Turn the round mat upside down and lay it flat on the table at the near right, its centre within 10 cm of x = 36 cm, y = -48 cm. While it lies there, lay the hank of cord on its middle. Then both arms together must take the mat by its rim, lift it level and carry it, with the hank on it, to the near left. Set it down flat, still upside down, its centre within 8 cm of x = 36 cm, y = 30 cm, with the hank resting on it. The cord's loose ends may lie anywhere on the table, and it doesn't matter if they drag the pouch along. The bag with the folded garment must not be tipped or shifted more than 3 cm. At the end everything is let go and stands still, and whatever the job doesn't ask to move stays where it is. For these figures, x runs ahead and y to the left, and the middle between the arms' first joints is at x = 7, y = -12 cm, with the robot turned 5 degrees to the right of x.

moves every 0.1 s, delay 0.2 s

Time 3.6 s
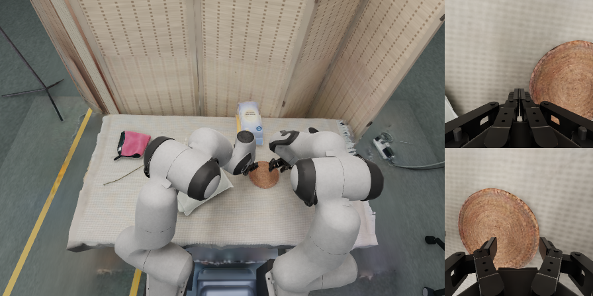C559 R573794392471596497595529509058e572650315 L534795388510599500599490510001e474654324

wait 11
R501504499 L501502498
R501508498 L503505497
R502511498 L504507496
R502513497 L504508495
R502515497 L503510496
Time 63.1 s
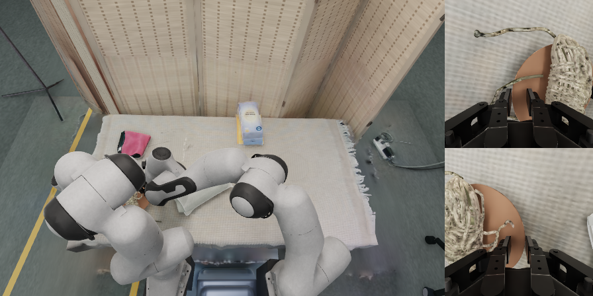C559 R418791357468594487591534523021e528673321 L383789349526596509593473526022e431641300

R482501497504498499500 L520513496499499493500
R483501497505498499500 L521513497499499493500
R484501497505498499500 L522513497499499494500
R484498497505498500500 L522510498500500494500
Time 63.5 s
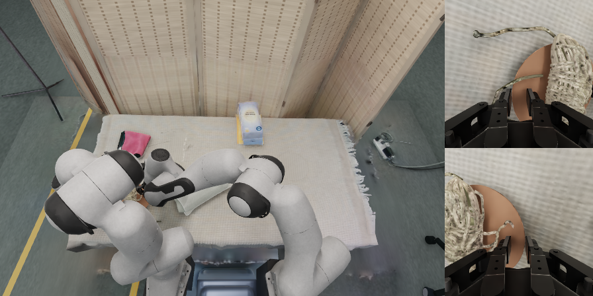C559 R417794357469594487591534523021e527675322 L382792348526596509592472527022e429642303

R485496498505498500500 L523507499500500494500
R485493498505499500500 L523504500500500494500
R486492498505499500500 L523502501500500494500
R486492498505499500500 L523502501500500494500
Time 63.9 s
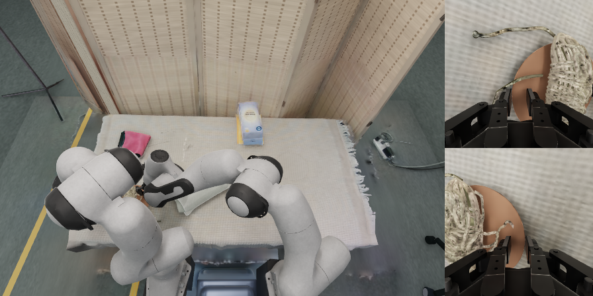C559 R417796356469594486591533524021e526677322 L381795347526596509592472527022e428643306

R486492498505499500500 L523502501500500494500
R486492498505499500500 L524502500500500494500
R486492498505499500500 L524502500500500494500
R486494500505499500500 L524505502500500494500
R486496501505499500500 L524508504500500494500
R486498502505499500500 L523510505500500494500
R486499502505498500500 L523512504499500494500
R485500501505498500500 L523513504499500494500
R485498500505498500500 L522512503499500494500
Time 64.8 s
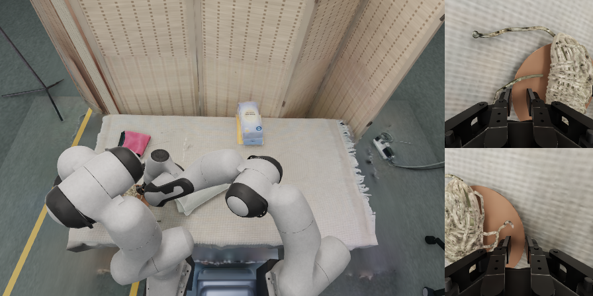C559 R417797357469594487591533523021e526677322 L382796348526596510592472527022e428644307

R485497499505498500500 L522510502500500494500
R485496498505498500500 L522509501500500494500
R485495498505498500500 L522506501500500494500
R485494498505498500500 L523504500500500494500
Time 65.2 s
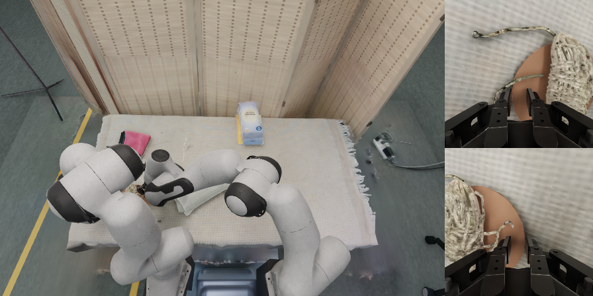C559 R417799358469594487591533523021e525679323 L382799349526596509592473527022e427645310

R485493498505498500500 L523503501500500494500
R486493498505498500500 L523502501501500494500
R486492498505498500500 L523502501501500494500
R486493497505498500500 L523502501501500494500
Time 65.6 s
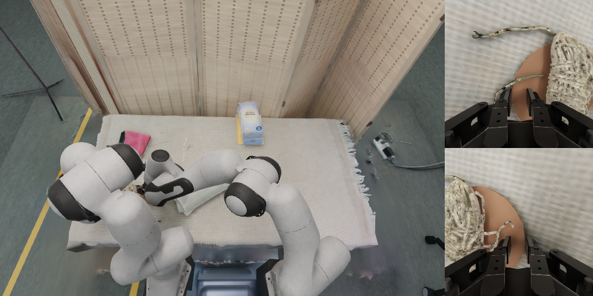C559 R416799358469594487591533523021e525679323 L381799348526596509592473527022e426646311

R486493497505498500500 L523502501500500494500
R486493497505498500500 L523502501500500494500
R490495498505498500500 L518501500500500494500
R493498499505498500500 L512501500500500494500
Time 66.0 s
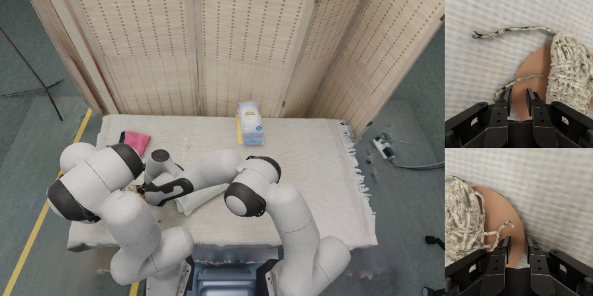C559 R416799358469594487591533523021e525679323 L381799349526596509592473527022e426646311

R496500500505498500508 L507500500500500494508
R499502500505498500508 L502499499500500494508
R500499500505497500515 L503498498500500494514
R502496499504497499507 L503496497500500495507
R506482500504497498506 L502484495499500496506
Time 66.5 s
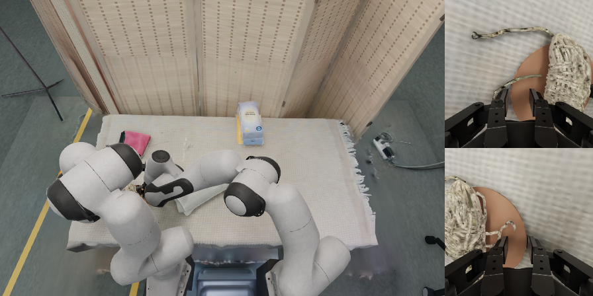C559 R415800359467594488591535523029e525680323 L381799350528596510592471527029e426646311

R510469502504497498500 L501472493499500496500
R518450505504497497500 L495453491499499496500
R526434506504497497500 L491436490500498497500
R541427507503497496500 L484427488501497497500
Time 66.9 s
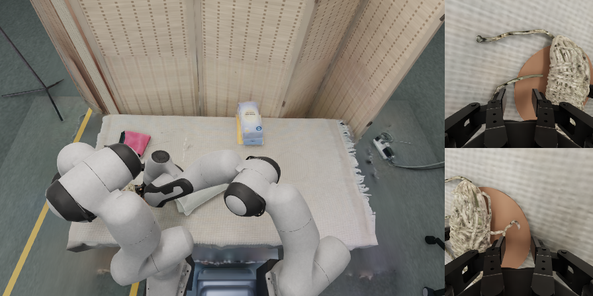C559 R414797359466593488590536523035e526679323 L379796349529595508592470526036e426645309

R552426506503498495500 L479424486501497497500
R548447501502498495500 L488444487501496497500
R540469495502498494500 L497466488500497497500
R528488490502498495500 L507486490498497497500
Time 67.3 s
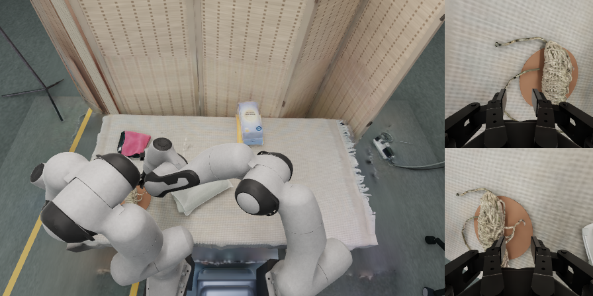C559 R420776364465593489590537524035e533669321 L369776348529595510592469525036e429640298

R519498488501498495500 L512497491497498497500
R515500489501498496500 L513500491496498497500
R514498492501499497500 L512500491496498497500
R512495495502499497500 L511499493497498498500
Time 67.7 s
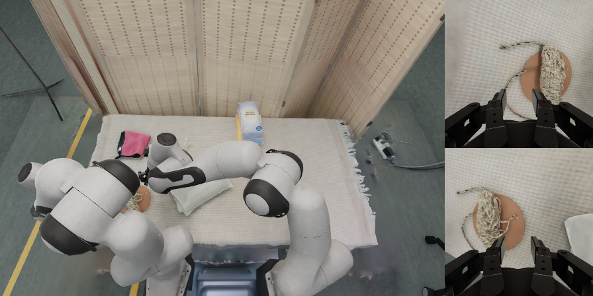C559 R424774363467594489590535525035e537663319 L368773347530595511591468525036e431639294

R510493497502500498500 L507498495
R508494500 L504497497
R505496501 L502496498
R502500501 L501495499
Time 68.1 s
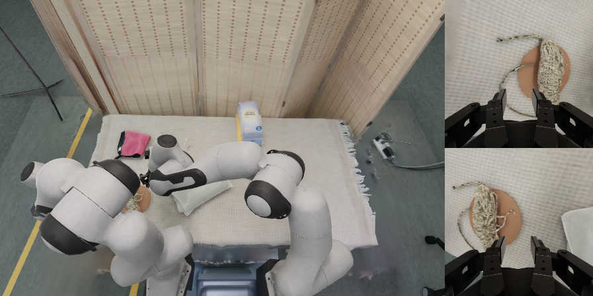C559 R426774361468594489590534526035e538662318 L370774346531595508591468528036e431639293

R499502500 L501496500
R497503500 L501498501
R496503500
R496502500
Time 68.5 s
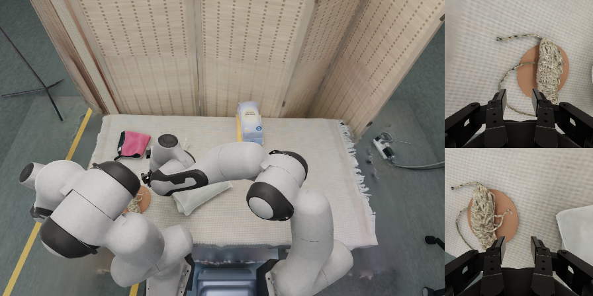C559 R428772362469595491591532527035e539660316 L371772345531595509590468528036e431639292

R496502500
R496502500
R496502500
R496502501 L499502500
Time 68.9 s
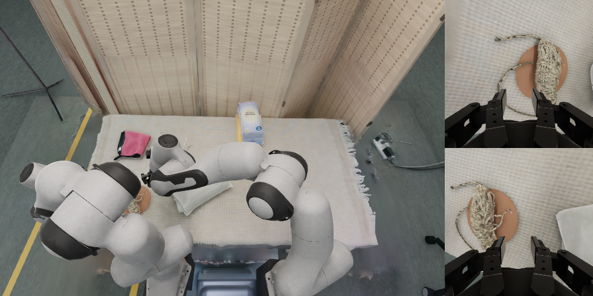C559 R428773361469595490591532527035e539660316 L371772345531595509590467528036e432639291

R497502502 L499502500
R497502502 L499502500
R497501502 L499502500
R497500502 L499501500
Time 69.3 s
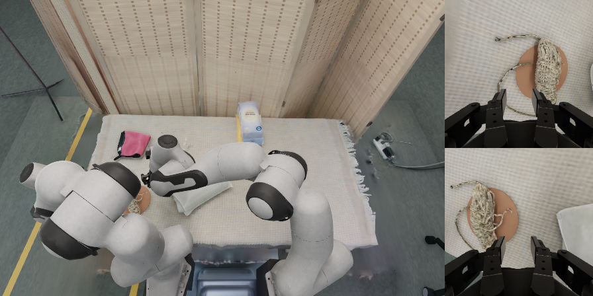C559 R428773361469595490591532526035e538660316 L371772345531595509590467528036e432639291

R497499502
R498499501 L499501500
L499501500
L499501500
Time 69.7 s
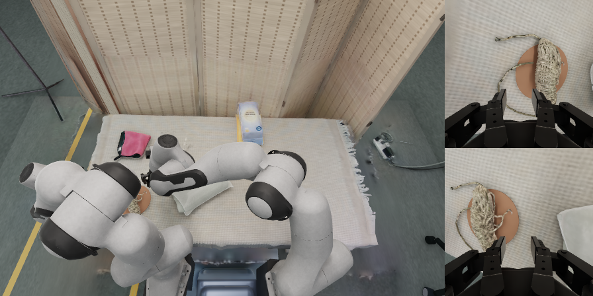C559 R427773362469594490591533526035e538661317 L371772345531595509590467528036e432639291

L499501500
hold
hold
hold
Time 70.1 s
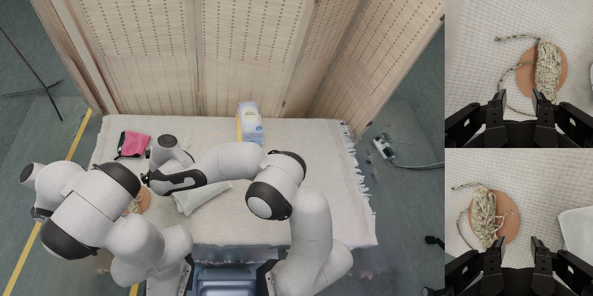C559 R427773362469594490591533526035e538661317 L371772345531595509590467528036e432639291

hold
hold
hold
hold
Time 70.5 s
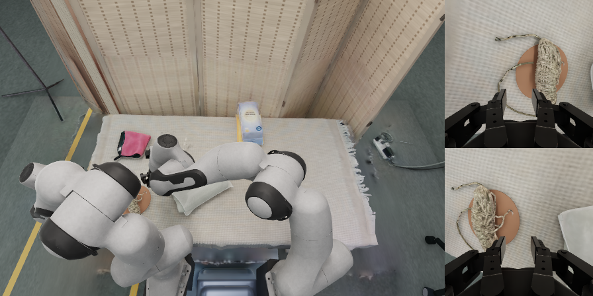C559 R427773362469594490591533526035e538661317 L371772345531595509590467528036e432639291

hold
hold
hold
hold
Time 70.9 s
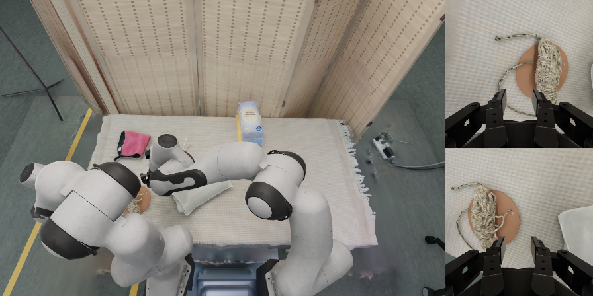C559 R427773362469594490591533526035e538661317 L371773345531595509590467528036e432639292

done
